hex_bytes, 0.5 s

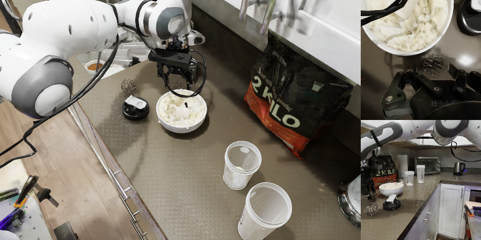R -6 701 698, 1 97 -23, -94 9 34, 80. Camera 728, 0 78 62, 100 -1 0

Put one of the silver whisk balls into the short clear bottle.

7FA80180180180880B8DD
